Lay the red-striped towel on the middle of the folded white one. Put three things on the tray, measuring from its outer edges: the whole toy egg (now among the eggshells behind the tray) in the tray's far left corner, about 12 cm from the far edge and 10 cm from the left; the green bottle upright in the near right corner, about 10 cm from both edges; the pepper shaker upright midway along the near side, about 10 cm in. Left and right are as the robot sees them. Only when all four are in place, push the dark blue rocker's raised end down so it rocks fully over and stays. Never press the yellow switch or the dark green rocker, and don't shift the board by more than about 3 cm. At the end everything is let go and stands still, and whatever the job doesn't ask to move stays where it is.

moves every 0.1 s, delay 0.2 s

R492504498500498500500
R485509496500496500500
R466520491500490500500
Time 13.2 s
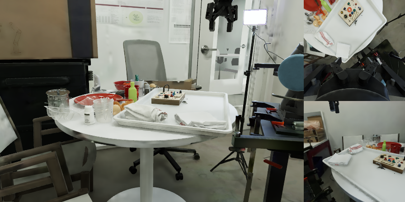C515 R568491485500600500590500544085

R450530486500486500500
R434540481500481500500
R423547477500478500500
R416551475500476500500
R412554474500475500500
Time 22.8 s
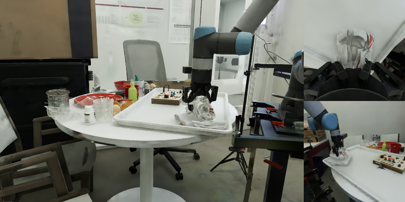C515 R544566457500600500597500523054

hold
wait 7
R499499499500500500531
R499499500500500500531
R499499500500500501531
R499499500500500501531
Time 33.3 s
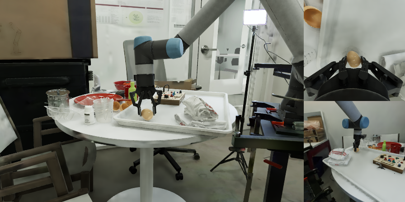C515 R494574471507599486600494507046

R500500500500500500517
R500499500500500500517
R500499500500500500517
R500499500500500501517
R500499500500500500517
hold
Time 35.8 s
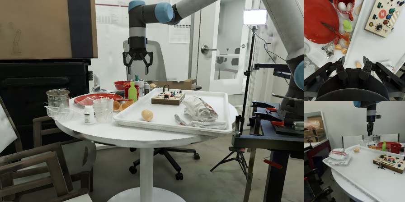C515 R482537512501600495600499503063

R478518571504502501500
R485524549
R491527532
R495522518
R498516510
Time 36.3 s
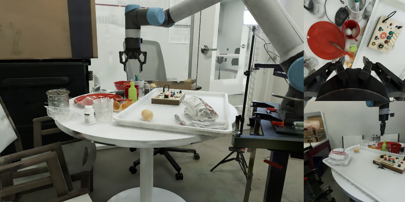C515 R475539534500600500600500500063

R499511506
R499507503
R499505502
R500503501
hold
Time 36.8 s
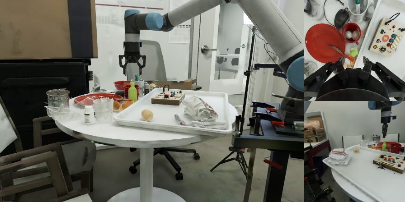C515 R475543536500600500600500500063

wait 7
R500509500500497500500
R501518501500494500500
R501533501500492500500
R501547502500490500500
R501550502500492500500
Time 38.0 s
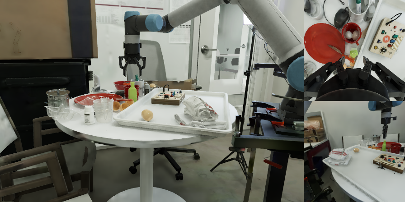C515 R475546537500600500600500503063

R500549501500495500500
R500541501
R500534500
R501524500
R501516500
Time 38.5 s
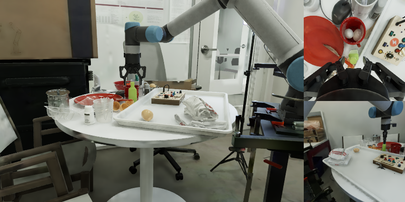C515 R475558537500600500600500509063

R501511500
R500507500
R500506500
R500504500
R500503500499500500460
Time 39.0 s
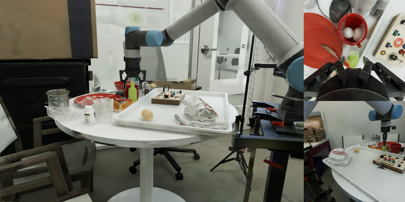C515 R475562537500600500600500509063

R500501500499500500460
R500500500500500500460
hold
R500499500500500500460
R500499500500500500461
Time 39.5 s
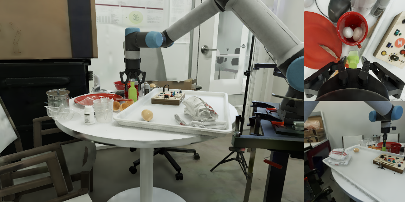C515 R475563537500600500600500509039

R500499500500500500463
R500499500500500500463
R500489500500500500463
R500479500
R500458500
R499438501
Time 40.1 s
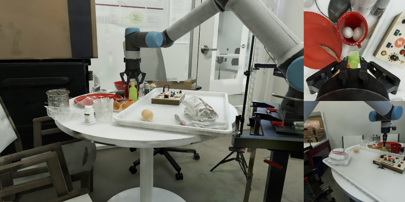C515 R475562537500600499600500509037

R510420504500498501490
R521408507500497501490
R547424513501492501490
R570444519501487501490
R589466523501484501490
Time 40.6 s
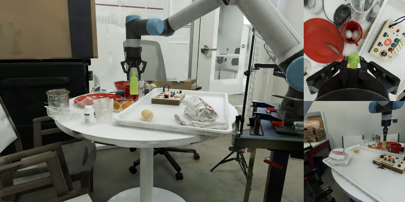C515 R479543538501600499599500511037

R601483526501481501490
R608492527501480501490
R611498528500480501490
R612500527500480500490
R612501527500480500490
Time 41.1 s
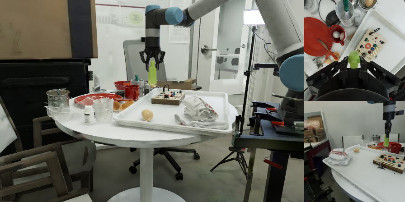C515 R507536545500600499596500529037

R612501527501480500490
R612502527501480501490
R612502528501480501490
R612502528501480501490
R612505527501480501490
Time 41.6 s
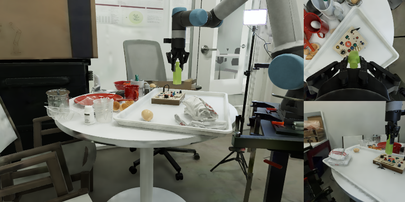C515 R541538553500600499588500548037

R612507527501481500490
R600523524501482500490
R588537521501484500490
R562549514501489500490
R540556509501493500490
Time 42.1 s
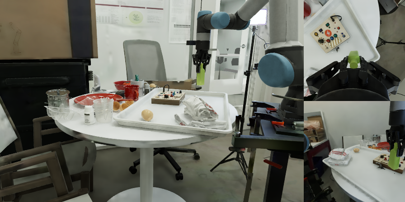C515 R574542560500600499576501565037

R522552504500496500490
R511545502
R505535500
R503527500
R501517500
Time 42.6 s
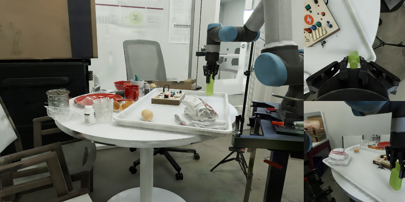C515 R583557562500600499572501569037

R501511500
R500505500
R500502500
hold
hold
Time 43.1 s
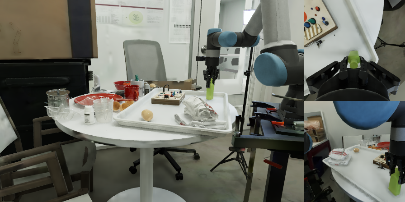C515 R584561562500600499572501569037

hold
R500500500500500500526
R500500500500500500526
R500500500500500500526
R500500500500500500526
R500500500500500500523
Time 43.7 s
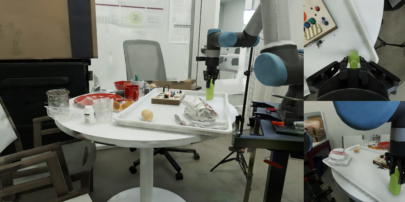C515 R584561562500600499572501569040

R500500500500500500509
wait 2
R500490500
R500481500
R500458500
R500436501
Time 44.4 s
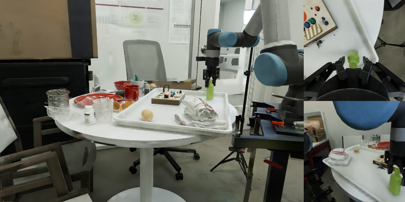C515 R584561562500600499572501569063

R483426504502499502500
R466422507503498503500
R440441512505497505494
R419460515506496506494
R404478518507496507491
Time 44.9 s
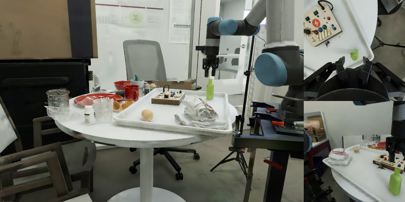C515 R579543563499600500571501570063

R395490519507495508491
R390497520507495508491
R388500520507495508493
R387502520507495508492
R386503520507495508493
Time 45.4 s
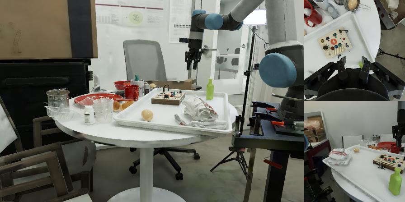C515 R550538570491599507568501573054

R386504520507495509492
R386505520507495509493
R396516520507495508493
R406527519506496507494
R427537517504497505500
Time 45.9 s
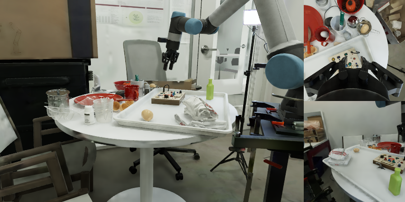C515 R517539577483598514564500577044

R446544514503498503500
R464540510
R477534508
R486523505
R492514503
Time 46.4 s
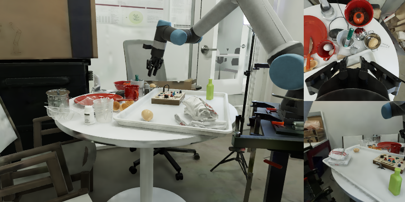C515 R499551582479596517562500578041

R495507502
R497503501
R497501501
R498500500
R498499500
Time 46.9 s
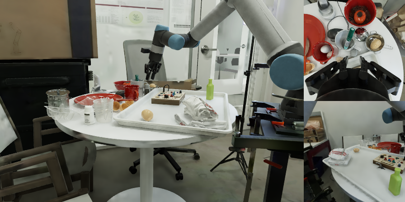C515 R498554583479596517562500579041

hold
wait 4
R498506501
R495512502
R492519504
R491525505
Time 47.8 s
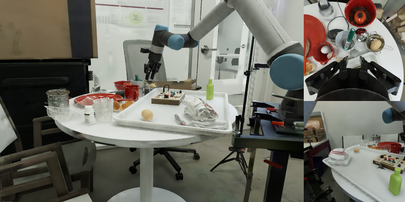C515 R497555583478596517562500579041

R491527505
R492527505
R494524504
R495521503
R497515502
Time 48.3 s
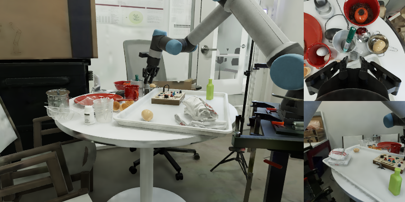C515 R494562584478596517562500579041

R498509501
R499505501
R499503501
hold
hold
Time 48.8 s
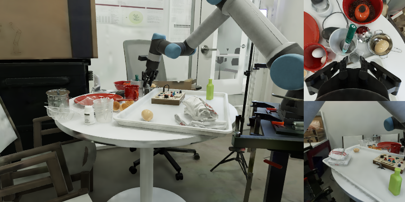C515 R494565585478596517562500579041

R500501500500500500460
R500500500500500500460
R500500500500500500460
hold
R500500500499500500470
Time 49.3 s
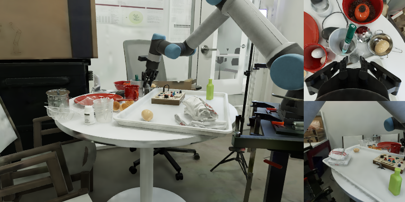C515 R494566585478596517562500579030

R500500499499500500474
R500500499499500500474
R500500499500500500474
hold
hold
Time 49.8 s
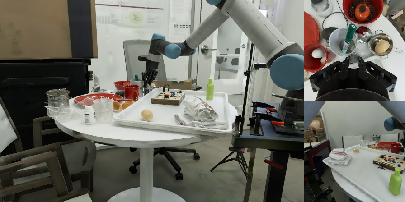C515 R493566585478596517562500579026

R501492500
R501483500
R501472500
R501462500
R500447501
R500435501
R509423493500499501490
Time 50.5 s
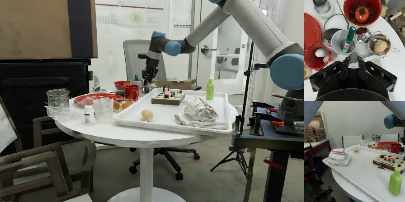C515 R494560584479596517562500579026

R518415484500498501490
R537433466500495501490
R553453449501493500490
R566475436501491500490
R574490428501490500490
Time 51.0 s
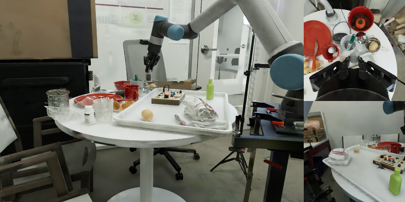C515 R499539579478596516560501580026

R578498425501490500490
R580502423500490500490
R581504422500490501490
R581505421500490501490
R581505421501489501490
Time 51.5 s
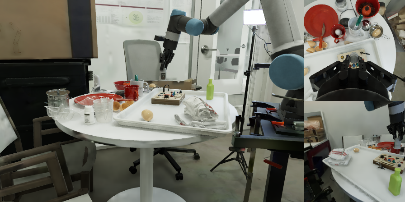C515 R521538557477596514551500586026

R581506421501489501490
R581506421501489500490
R581507421501489500490
R580511421501490500490
R580514422500490500490
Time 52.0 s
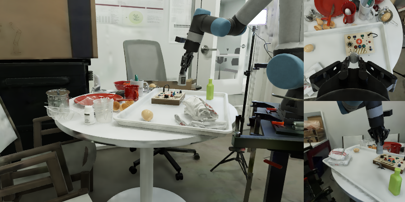C515 R544539532475596511541500591026

R569530432500491500490
R558545442500492500490
R540555460500495500490
R525559475501497501490
R514552486
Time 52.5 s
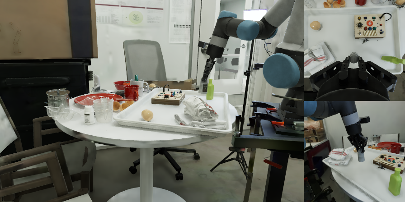C515 R565548511474596508533501595026

R507543493
R503533496
R502525498
R501517499
R501511499
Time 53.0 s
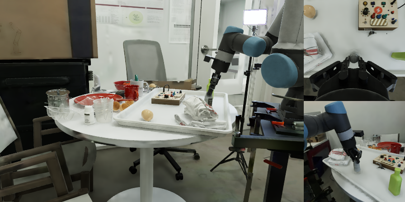C515 R568561508473596509531500595026

R501506499
R501503500
hold
hold
hold
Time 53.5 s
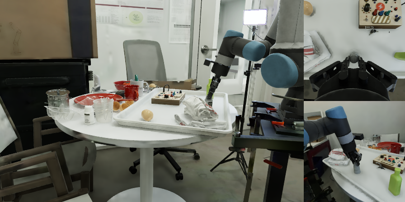C515 R568564508473596509531500595026

hold
R500500499500500499524
R500500499500500499524
R500500499499500499524
R500500500499500500524
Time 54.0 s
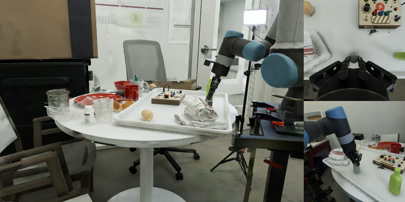C515 R568564508473596509531500595026

R500500500500500500521
R500499501500500500506
hold
hold
hold
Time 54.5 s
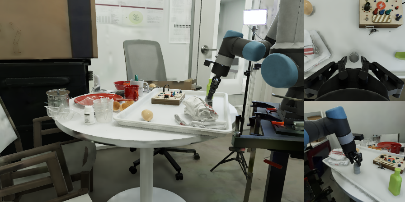C515 R568564508474596508531500595050

R500489501
R500479501
R496456503499500498500
R492436506499500495500
R470443522498500493488
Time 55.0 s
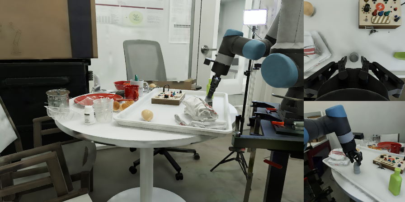C515 R568561508474596508531500595050

R450454537498499491488
R431472551497499490478
R418487560497499489478
R411497565497500488476
R408503567497500488479
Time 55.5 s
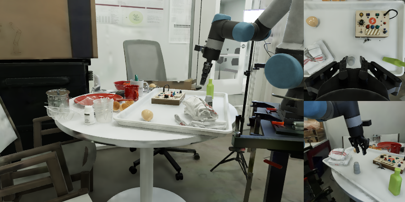C515 R556547518482598506531500595038

R406506568497500488476
R406508568496500488479
R413520562496500489479
R421532557497500490482
R441545542498500493490
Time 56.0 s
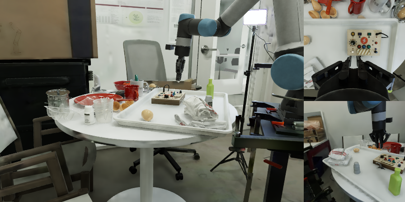C515 R529547540494600502531500595010

R459555528498500495493
R476551516499500497500
R487545508
R493532503
R497521501
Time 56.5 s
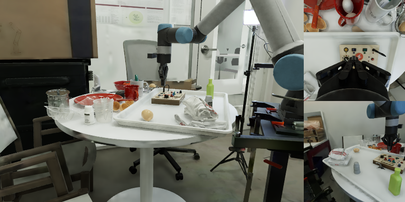C515 R515560551500600500531500595001

R498512500
R499507499
R499505499
R499504499
R499503499
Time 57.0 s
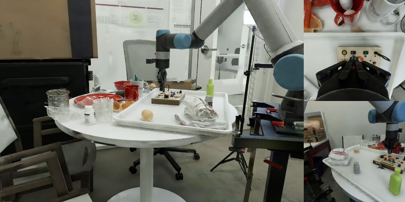C515 R514564551500600500531500595001

R500502499
hold
hold
hold
hold
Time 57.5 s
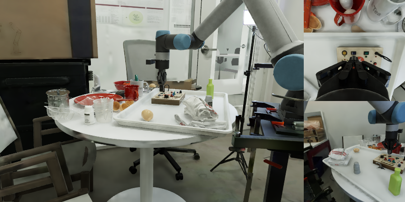C515 R514565551500600500531500595001

R500501500
R499501501
R499502501
R498503501
R498503502
R497503502
R497502502
R497502502
R497502502
R497503502
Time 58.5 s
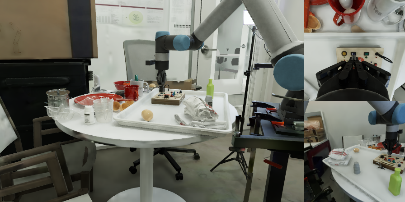C515 R513566551500600500531500595001

R497503503
R497503503
R497503503
R497502502
R497502502
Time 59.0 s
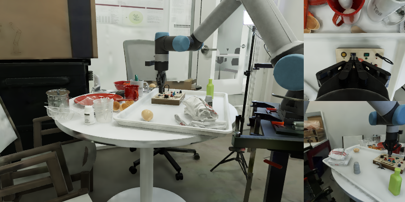C515 R513567552500600500531500595001

R497502502
R497503502
R497503502
R497503502
R498503503
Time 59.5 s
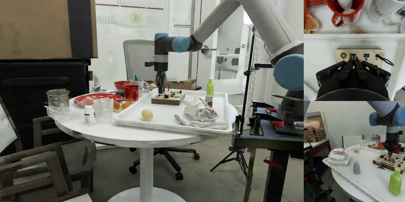C515 R512568552500600500531500595001

R499503503
R499502503
R499502503
R499502503
R500502503
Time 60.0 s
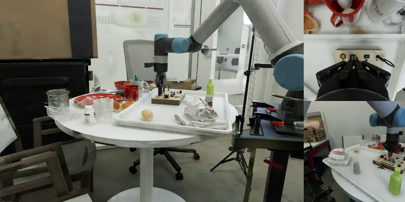C515 R512569552500600500531500595001

R500502503
R500503503
R500503503
R500504503
R500503503
R500500500
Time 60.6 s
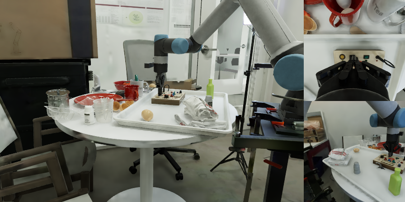C515 R512570553500600500531500595001

hold
R501499500
R501498500
R501497500
R501497500
R502491498
R503485497
R506482494
R509482491
R508486492
R506490494
R504493497
